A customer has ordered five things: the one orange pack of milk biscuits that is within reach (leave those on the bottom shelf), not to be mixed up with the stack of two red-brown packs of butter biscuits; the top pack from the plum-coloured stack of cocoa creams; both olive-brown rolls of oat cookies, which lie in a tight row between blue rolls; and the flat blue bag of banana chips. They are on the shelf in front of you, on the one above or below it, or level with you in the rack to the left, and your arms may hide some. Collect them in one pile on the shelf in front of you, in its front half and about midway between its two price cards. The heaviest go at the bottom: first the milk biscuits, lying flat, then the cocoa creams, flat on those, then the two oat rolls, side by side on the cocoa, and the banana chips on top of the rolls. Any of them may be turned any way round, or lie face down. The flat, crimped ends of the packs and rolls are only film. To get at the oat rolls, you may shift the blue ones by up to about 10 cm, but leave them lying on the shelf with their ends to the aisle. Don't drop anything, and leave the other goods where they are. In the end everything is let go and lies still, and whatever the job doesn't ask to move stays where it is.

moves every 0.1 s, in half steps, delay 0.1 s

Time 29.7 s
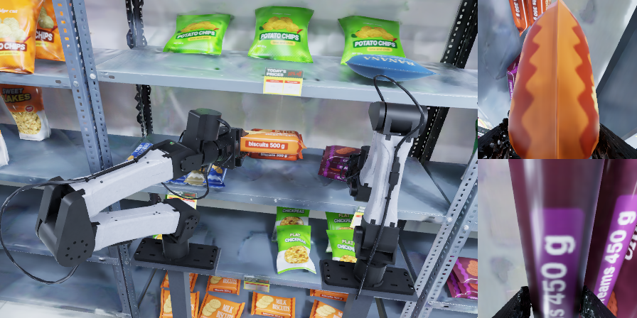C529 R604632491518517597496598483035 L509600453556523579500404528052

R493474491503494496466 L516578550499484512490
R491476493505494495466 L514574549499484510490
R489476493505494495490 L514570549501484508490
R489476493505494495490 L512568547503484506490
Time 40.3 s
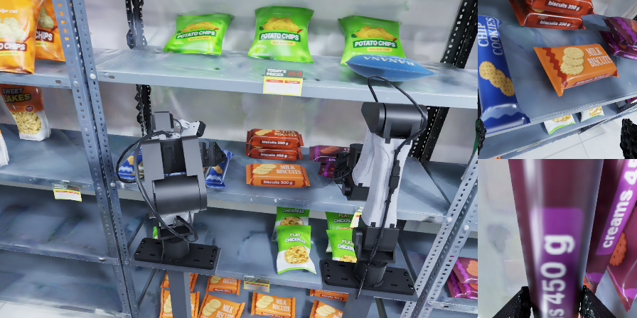C529 R589630489506518598501598482035 L485619463560545566580461455093

R444476472512504501490 L429590494491462545500
R446476472512506501490 L427586495491462545500
R448476472510508501490 L425580499494462547500
R451480474510510501490 L426572501496462549500
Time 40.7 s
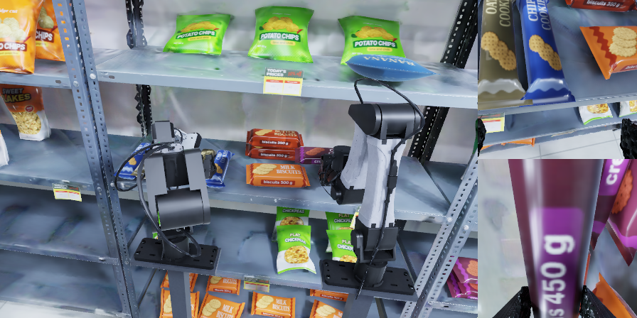C529 R576630487503517598503598483035 L477629462539557573592476469093

R452482471508510503490 L424566503498462549500
R454486471506512503490 L440546505501472538500
R456490473504512503490 L454528505503478526500
R459492475504510502490 L469514508504486518500
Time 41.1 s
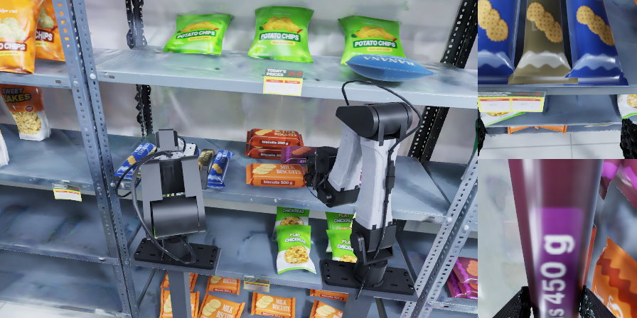C529 R564629485502515599504599485035 L469637461519564574598492482093

R459494477502510502490 L480514504504490514500
R455496481502508502490 L486516502503494510500
R452500486500506502490 L488516501503494510500
R450508486498502502490 L488512501501494508500
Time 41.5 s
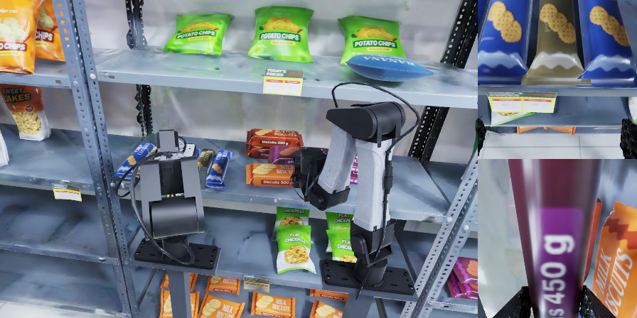C529 R554627481501512599503599488035 L467637462514564575599496485093

R452520486494500501490 L492504503503496506500
R450532484492496497490 L495498505
R450542484489494495490
R468542488489496495490
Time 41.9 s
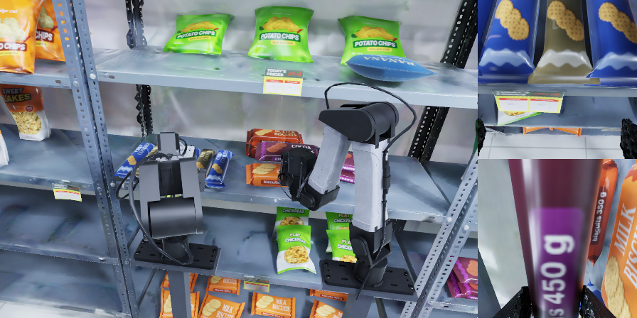C529 R543625480496509599501600491035 L466638462510564576599499487093

R477546493489496495490
R484548498492498497490 L502502498
R486546500492498497490 L502502498
R492542501494500499490 L502502498
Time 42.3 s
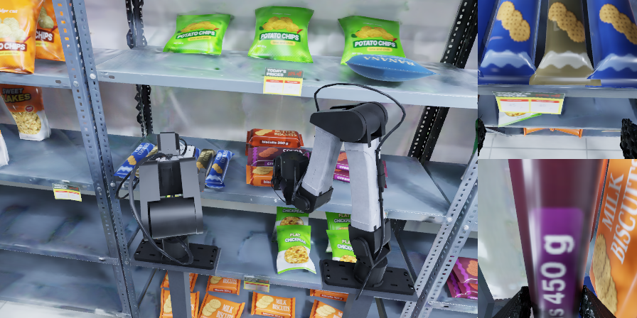C529 R538630479492512599502599488035 L466638462510563577599499487093

R498532502
R500530504
R502530504
R504530502
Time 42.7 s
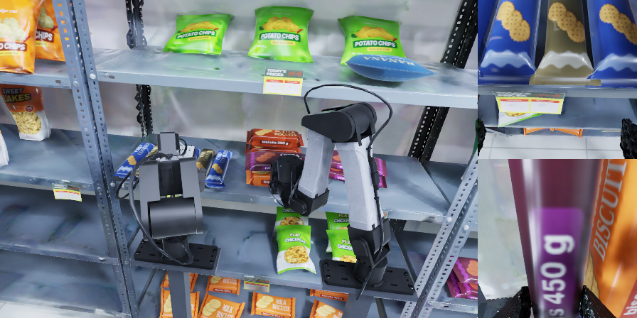C529 R536634480492514599503599487035 L466638462510563577599499487093

R504528500
R504528498
R506524497
R506518497
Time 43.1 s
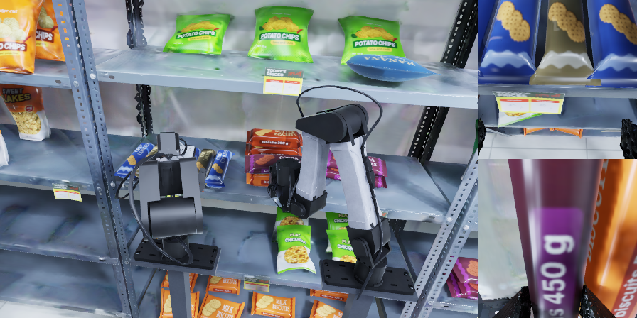C529 R536636481492514599503599486035 L466638462510563577599499487093

R505514495
R505514495498500500529
R505514495498500500529
R505514495498500498525
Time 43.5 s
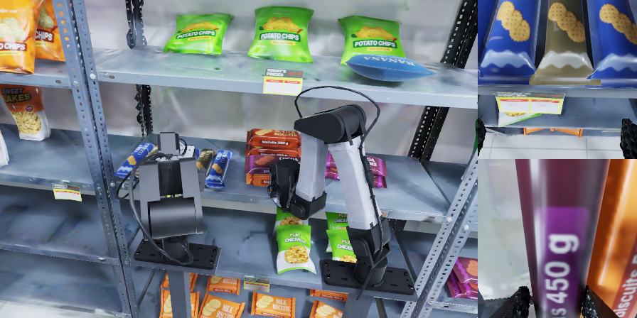C529 R536635481492512599501599488049 L466638462510563577599499487093

R507530493491500493500
R507530493491500493500
R507532493489500491500
R507530493489500491500
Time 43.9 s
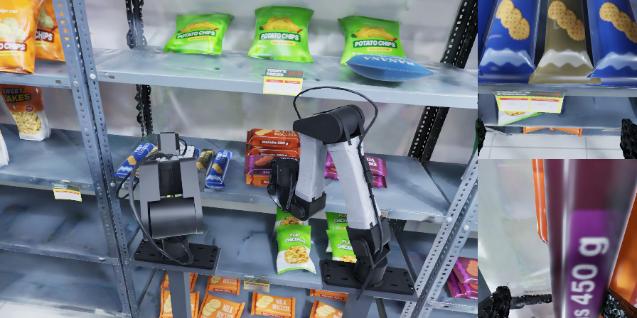C529 R536634481491509599499600491062 L466638462510564576599499487093

R507530493489500491500
R507530493489500491500
R507530493489500491500
R507530493489500491500
R507528493489500491500
R507528495489500491500
R507528495489500491500
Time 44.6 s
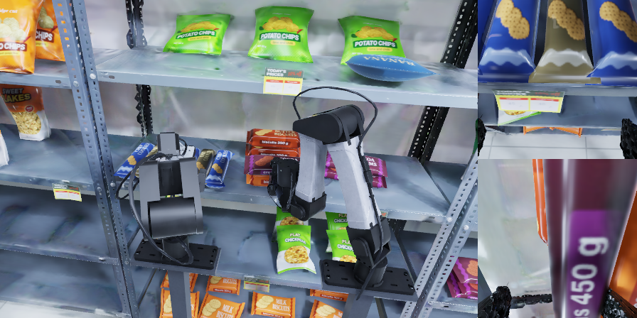C529 R536634481491509599499600491062 L466638462510564576599499487093

R505524495491500493500
R506524497491500493500
R504522498493500493500
R504520498493500493500
R504520498493500495500
R502520500493500495500
R502520500493500495500
R502520500493500495500
R504520498493500493500
R504520498493500493500
R504520498493500493500
R502520498493500495500
R504520500493500495500
R503522490489500493500 L503508510
R502526480485500492500 L505518522502500500500
R502526466481500490500 L506522532506500499500
R500524452479500490500 L505528538508498499500
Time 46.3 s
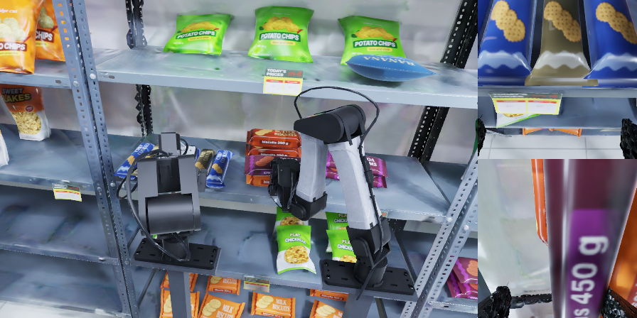C529 R536634480491510599499599490062 L467640463512564576599499485093

R502518445479500492500 L503518544512496499500
R495476456490502503500 L502506550518494500500
R491436477501502508500 L500502554520494500500
R495422489507504509500 L498502553520492500500
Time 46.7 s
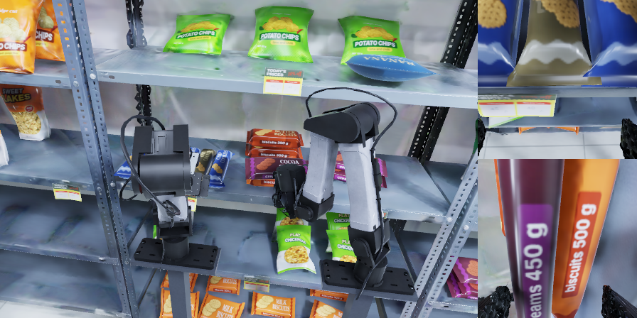C529 R539642471492528596509596472062 L469647466514566574599498484093

R493418511514504512500 L499496557520492500500
R491422525516504514500 L499488563522494499500
R486432536516502514500 L500480566524494499500
R480428549520502518500 L498474571524494499500
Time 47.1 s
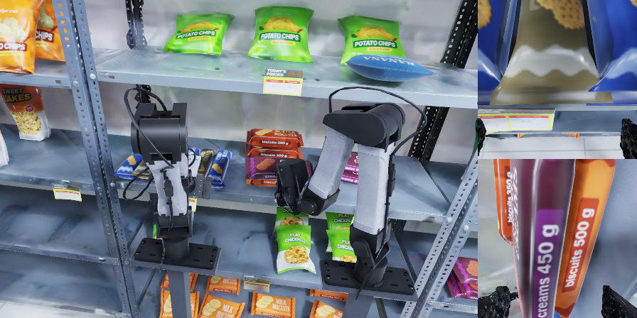C529 R541640469494534594513594467062 L470652471513566574599498484093

R471420558525498521500 L499464579526494499500
R465418561527496521500 L498456587528494499500
R465426561524496519500 L498458587528494497500
R465432561524494517500 L500462583526494497500
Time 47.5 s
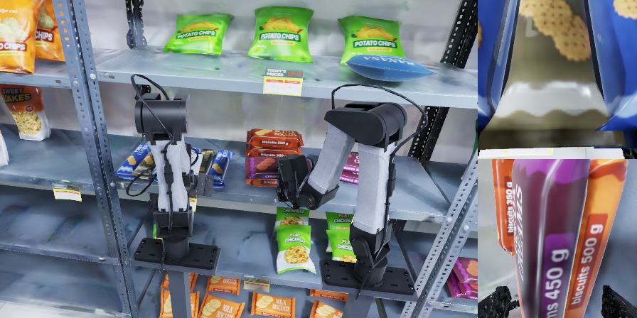C529 R542639474496534594510594466062 L471653478513563577599499484093

R466432548524494515500 L502460586526494497500
R466432538524494515500 L503456588528494497500
R465422510526494515500 L499456579528494497500
R467414492526496515500 L498458567526494497500
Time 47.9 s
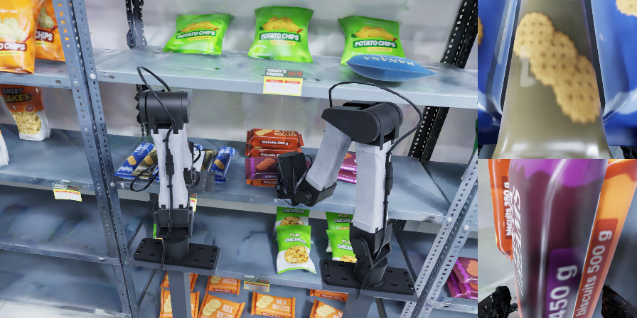C529 R542640477496535593510593465062 L472653485513560579599498484093

R471406473526494513500 L498460553522494497500
R479398462528496513500 L497462545520494498500
R505400471527486505500 L499464540518496498500
R524412483526478495500 L498468536518496498500
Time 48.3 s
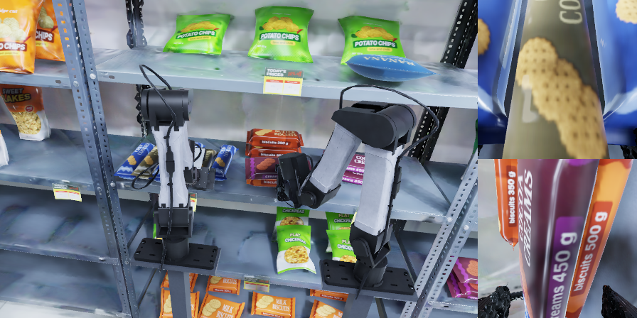C529 R541637470492535593512593466062 L472652488513558580599499485093

R537422491523466487500 L498468536518496498460
R534424498520456481500 L498468536518496498460
R526422499518448480500 L498470532516496498460
R518424496517442476500 L497472525514496498460
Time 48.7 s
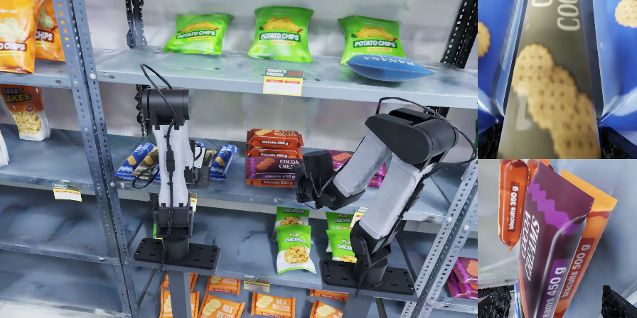C529 R553634466487538592524591466062 L472652490513557581599499485056

R515432492517438472500 L496472521514498500460
R514444486514436468500 L498472518512498501460
R512446484516434468500 L498454514512500501460
R511436489522432467500 L497438512512500501490
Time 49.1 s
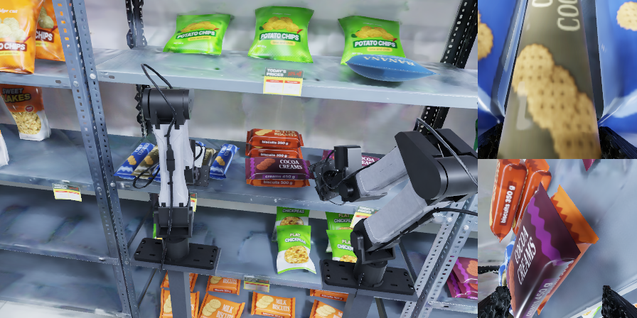C529 R564633464476546586540585466062 L471651491512556582599498487055

R510420497532430466500 L497422506510500501490
R513406505542428465500 L498420498
R513402505552430464500 L499434488
R515402504558430463500 L498452480492500501490
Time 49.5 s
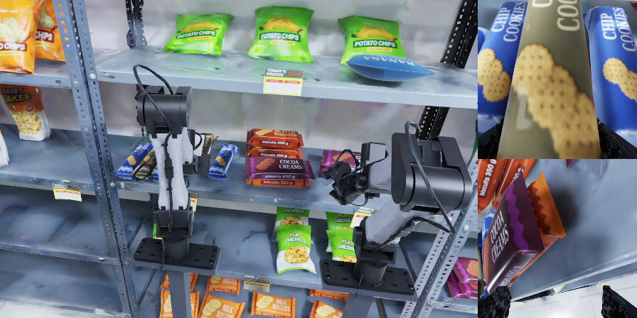C529 R572634459462552576556579474062 L471638494512547587599500487055

R514404500564434462500 L497470472484500500490
R518402500568438464500 L498476468482500500490
R514398496570444465500 L498492470482500500490
R512398497569452468500 L499508474484502500490
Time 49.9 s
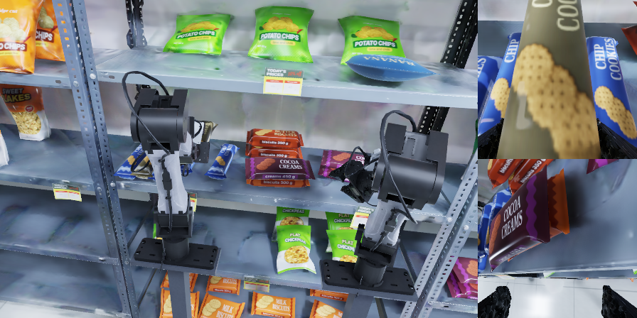C529 R578630455450547573566575497062 L471628493512546588599500487055

R508402499565460470500 L499520478484502500490
R503414506555468475500 L500520480486502500490
R503420508549474476500 L502514482488502501490
R505422511546478478500 L502510486492502501490
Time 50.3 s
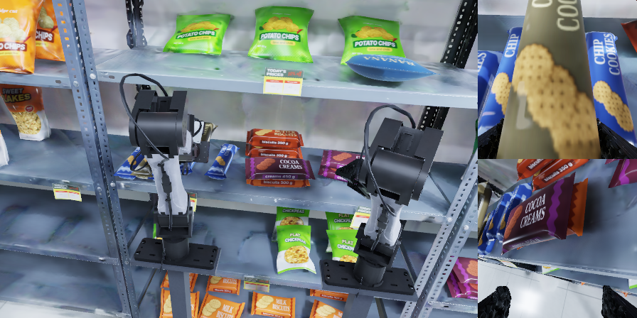C529 R580624452443539573570570517062 L471629492512549586599499487055

R510422513542482479500 L503504488494502501490
R510424513542484479500 L501500492
R510428513540486479500 L500498496
R511430511538486479500
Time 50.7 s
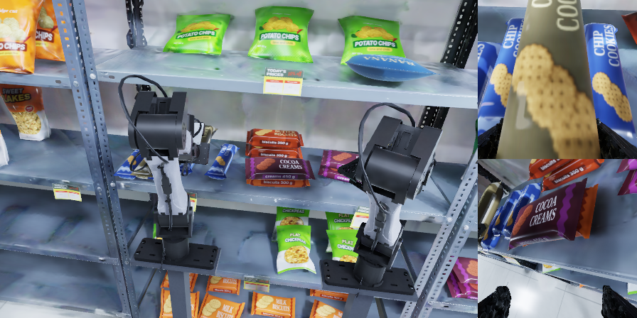C529 R581621450441536573570567524062 L471630490512552585599499487055

R512430513538486479500
R512432517536488482500
R508442517534488482500
R506446519532490484500
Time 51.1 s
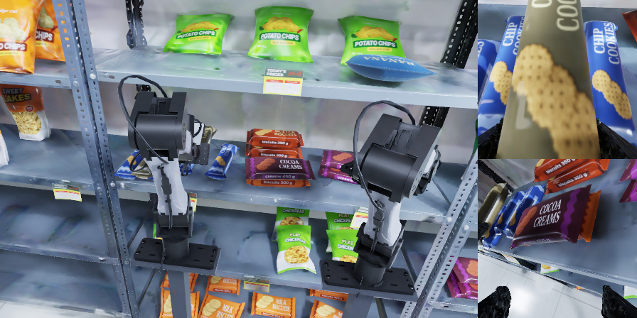C529 R582619449441534573571564528062 L471630490512552584599499487055

R507446521530490484500
R509446523530492484500
R509446523530492484500
R509454521526494485500
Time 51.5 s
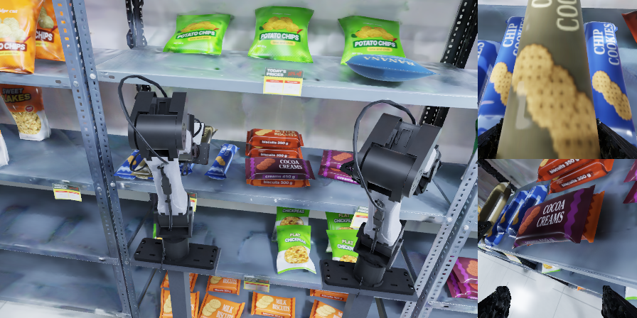C529 R581617449440533573571564530062 L471630490512552584599499487055

R506466515523494487500
R503478512517496490500
R503486508511498493500
R502492504505500493500
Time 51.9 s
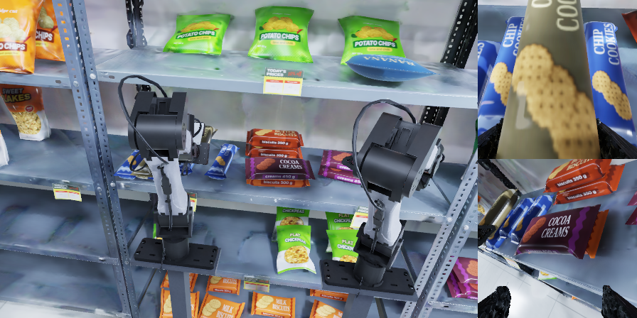C529 R582613451439529574573558537062 L471630490512552584599499487055

R502496502
hold
hold
R500506500
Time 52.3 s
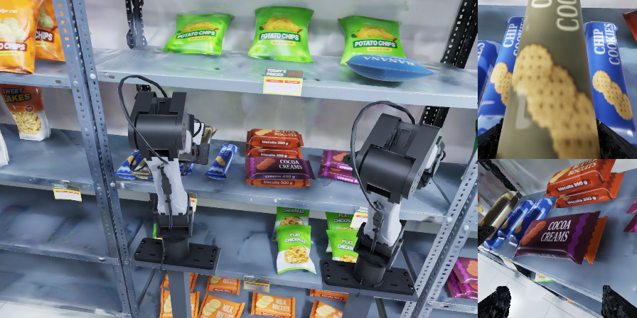C529 R582612452440528575574555539062 L471630490512552584599499487055

R500506500
R500504500
R500504500
R500504500
R502506500
R502504500
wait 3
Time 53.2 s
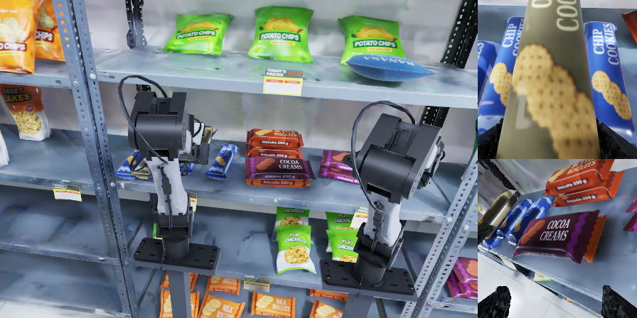C529 R583612452440529575574555539062 L471630490512552584599499487055

hold
R480512504499502494495
R461524511499504488495
R443536515498510482500
R448542522496518482500
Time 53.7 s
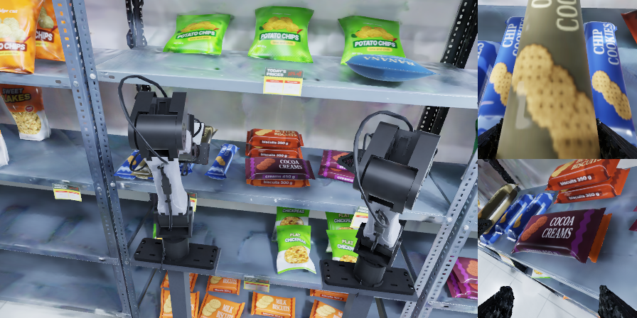C529 R577613452440531573576551541058 L471630490512552584599499487055

R462540533498526484500
R471538540502532484500
R473538544506536483495
R475534545510538483495
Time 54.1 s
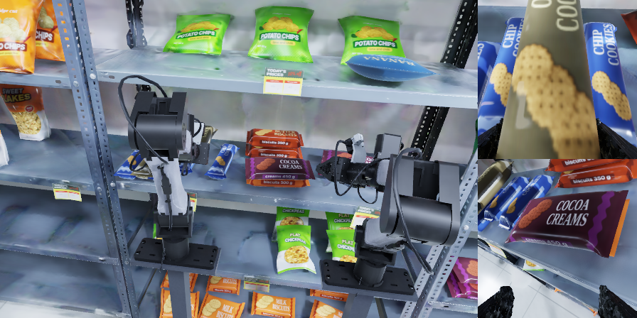C529 R564621453444539573581544539057 L471630490512552585599499487055

R477526547514540482500
R482522551516542482500
R482522551518544482500
R484526548518544482500
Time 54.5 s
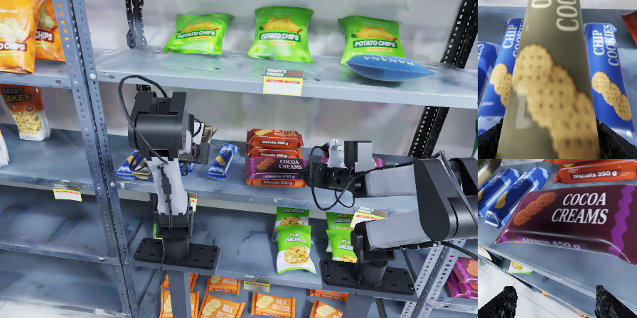C529 R553627456452542577587534535054 L471630490512552585599499487055

R483520546524546479495
R483512546526546479495
R481502547530546478500
R482494551532548478500
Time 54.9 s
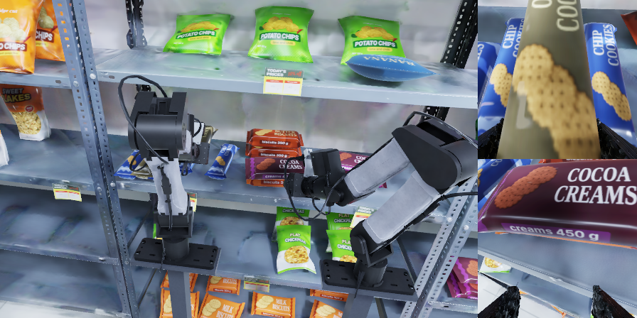C529 R544637459467548581594519527050 L471630490512552585599499487055

R476484555534548480500
R472480554536550480500
R490478550531544486500
R505480546525538491500
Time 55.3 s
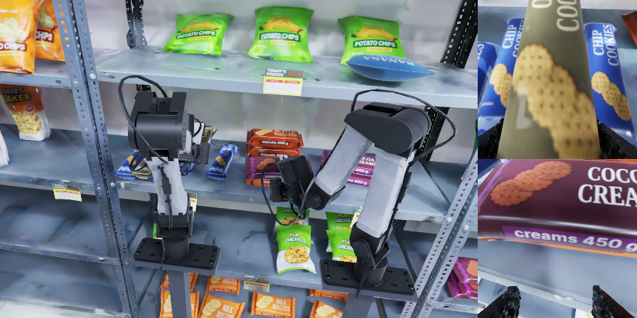C529 R535642464485544588599501516050 L471630490512552585599499486055

R523480544518530498500
R523484540514522500500
R521490538510516501500
R519494538508514499500
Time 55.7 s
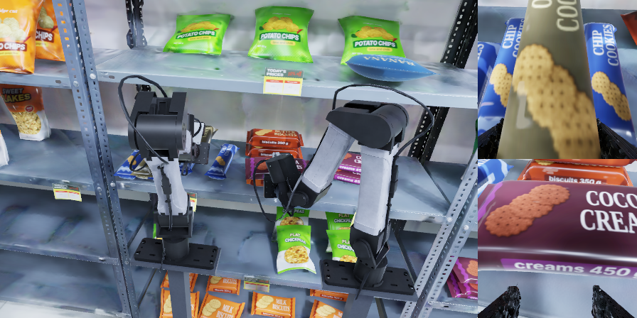C529 R534640469494539592600498507050 L471630490512552585599499486055

R514494537506510499500
R512494537506508499500
R513496539506506499500
R509498539504504500500
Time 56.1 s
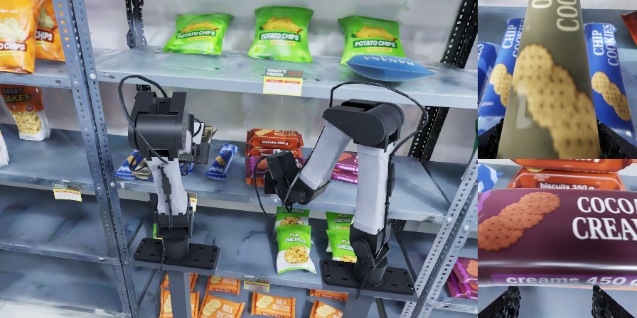C529 R536639474498538593600498503050 L471630490512552585599499486055

R507498537
R505496538
R503500528
R504502520
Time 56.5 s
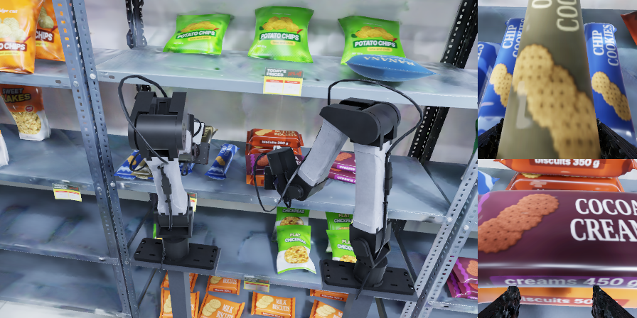C529 R536639478498537593600498502050 L471630490512552585599499486055

R505502511 L523498493500496500490
R505502511 L545494489502494498490
R505496491 L562490482502490498490
R505490473 L564490478502486496490
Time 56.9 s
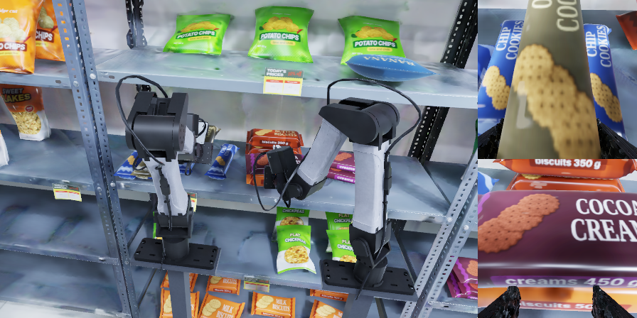C529 R536639479498537593600498503050 L476629490513551585599500485055

R511484456502500502500 L552496478500480498490
R521478443502500504500 L544504477496476498490
R546470448497496512500 L540504477494476501490
R563472456494490519500 L540500481494476501490
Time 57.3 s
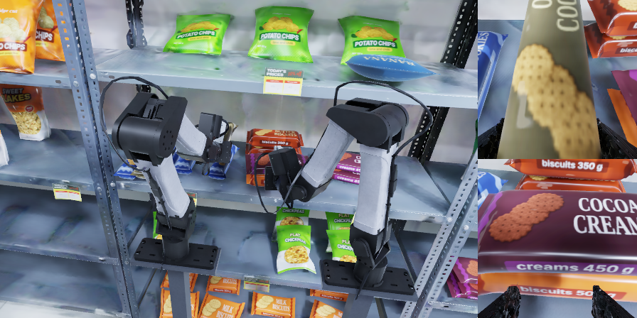C529 R536636474494536593600500506050 L490626488515548586599499484055

R570476461491484523500 L539496485494478501490
R566484464489480525500 L539498485494478503490
R552492460485474524505 L539508485493478505490
R545498456485470524505 L538518481489480507490
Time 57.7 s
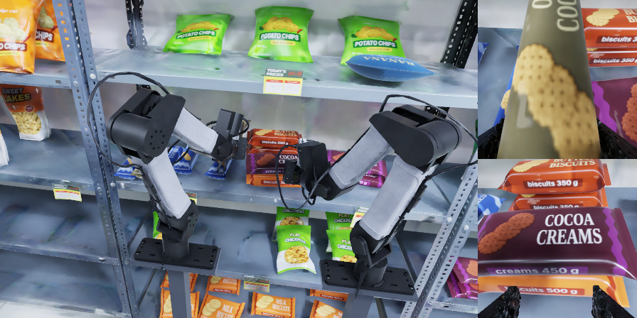C529 R548627470486534593599513510050 L502620486514545588599497486055

R543500453483468522505 L536522482489480509490
R538506449480466520500 L534520484489480509490
R534508448480464519500 L536520484491480509490
R530512444478462517500 L536522484491480511490
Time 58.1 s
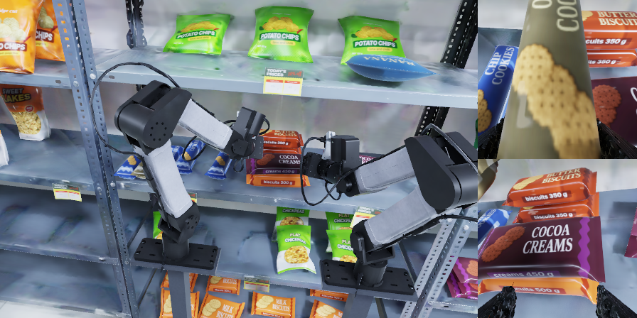C529 R560620467475532591595527516055 L514619485514546588599496486055

R525514443478460517500 L536524482491480511490
R521506443480460519500 L534526484492480513490
R520488449486460522500 L532530484493478513490
R518472451492460521500 L532532484494478515490
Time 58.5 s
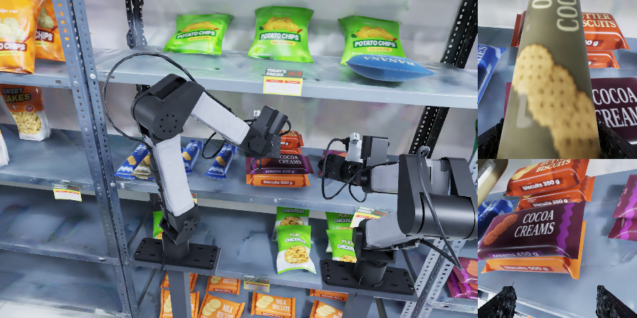C529 R571621461465537586590537521055 L527618483515547587599493487055

R518468451495460523500 L530534484494478517490
R516470452495460525500 L528534485494478517490
R497484460496466521500 L505532487494480519490
R493490463497470523500 L499534490494480519490
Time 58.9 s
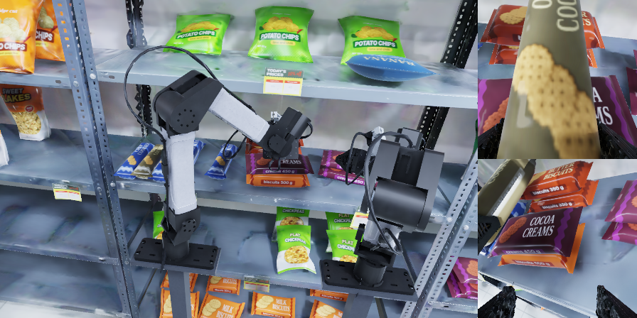C529 R581614457454535582585545529055 L539618482514548587599491489055

R491492463499476522500 L493536491494480521490
R508480469503482522500 L499538492495480523490
R501482476502486518500 L491538489495484523490
R485490480502486514500 L483536490495484525490
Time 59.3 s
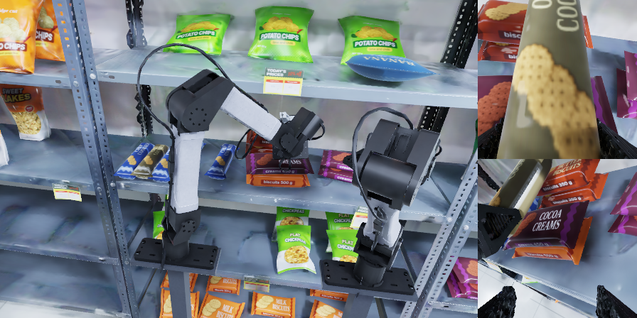C529 R584613454446532578579551534055 L546618482512549586599489492055

R478494483501488512500 L477534493495484527490
R482496486501492510500 L479534494495484527490
R487496490499494510500 L481534492495486527490
R489496491499494510500 L477536491495486527490
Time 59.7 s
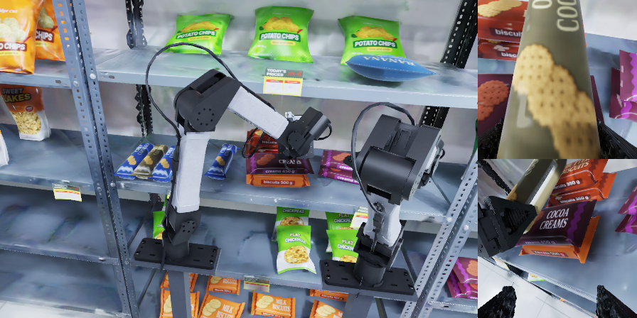C529 R583613453442530576577552537055 L549619483511550586599489493055

R491498493499496508500 L477536491497488529490
R496498497 L477536491497488529490
R498498498 L471534489497488527490
L467532490497486527490
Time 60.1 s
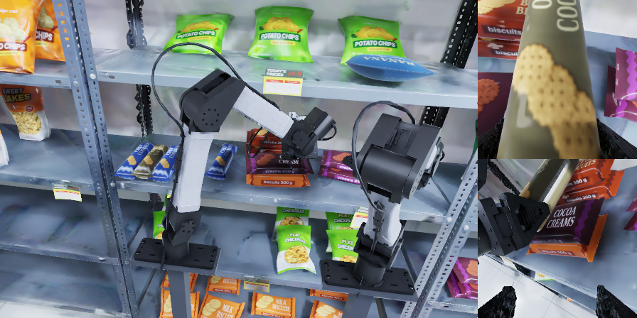C529 R582612452440528575574555539055 L552619483511551585599490494055

L461532491499486526490
L463532490499488526490
L460532489499488526490
L460534489499488526490
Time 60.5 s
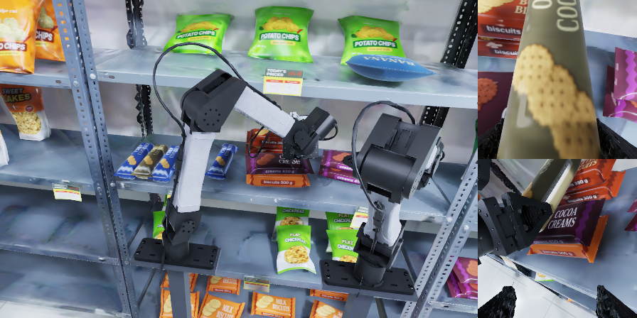C529 R582612452439528574574555539055 L552619483510552585599490494055

L463530490499488524490
L467524494499490522490
L471514495500492516490
L480504498501496510490
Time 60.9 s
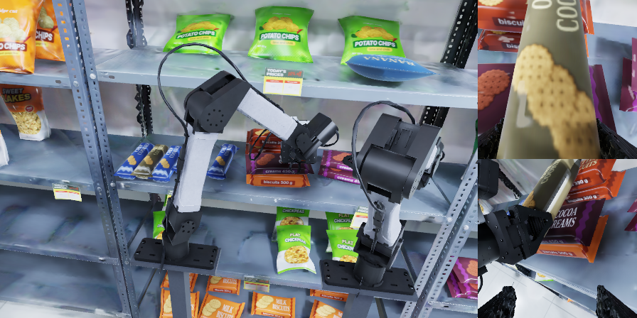C529 R582612452439528574574555539055 L549623482503553585600498498055

L490500499
L494500499
L496502498
hold
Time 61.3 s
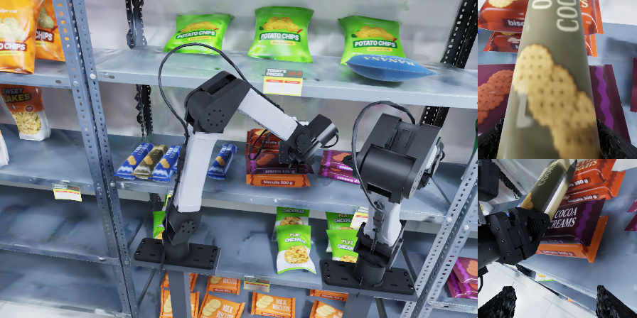C529 R582612452439528574574555539055 L547623482500552585600500500055

hold
hold
hold
hold
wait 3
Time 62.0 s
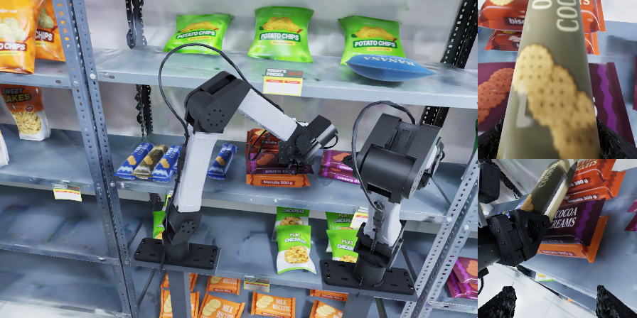C529 R582612452439528574574555539055 L547624482500553585600501500055

L502496500
L502494500
R518484496497510508500 L512506503
R534466494496522517500 L523516503500498500490
R539446489495532523500 L525526503
R531432486495534527500 L525534505
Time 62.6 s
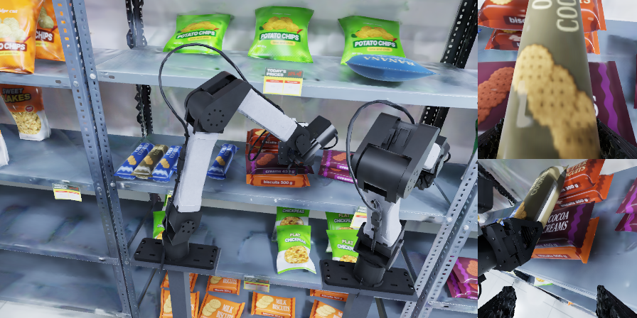C529 R587611451445528579575559531055 L547625482499553585600502499055

R514422484497536525500 L523534507
R508420487495540523500 L519528510503496494490
R501420488492542517500 L519518508505496491490
R501426492490546515500 L515514506503496494490
